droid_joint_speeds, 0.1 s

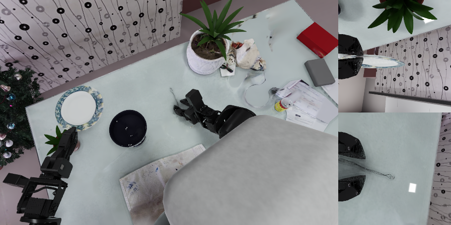R joints 6 -16 22 -116 -17 51 -7, 436 -88 11, 67 26 -69, 37 -93 0, 33. L joints 39 37 28 -114 132 30 9, 408 334 194, 87 -40 -30, 27 -12 95, 3. Camera 152 62 858, 29 -10 -95, -34 -94 0

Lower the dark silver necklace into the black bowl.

[0.01, 0.00, 0.00, 0.03, -0.01, -0.08, 0.00, 1.00, 0.00, 0.00, 0.00, 0.00, 0.00, 0.00, 0.00, 1.00]
